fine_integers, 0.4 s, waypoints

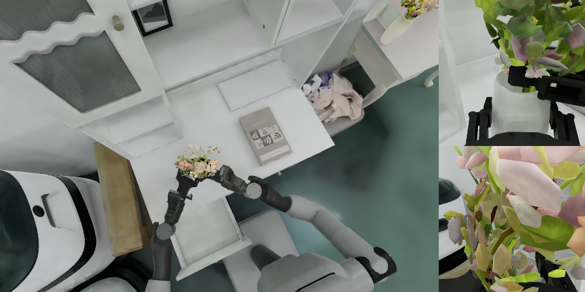R 561 168 281, 74 67 9, 67 -74 0, 37. L 558 171 228, 70 -71 0, -71 -70 0, 62. Camera 354 155 1200, 24 -12 -96, -42 -91 1
56073,16801,28111,-17029,-6528,-18599,3673,55779,17076,22754,17526,-7289,17563,6200

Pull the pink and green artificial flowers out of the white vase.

56102,16795,29893,-17089,-6542,-18568,0,55779,17076,22754,17541,-7310,17549,2113
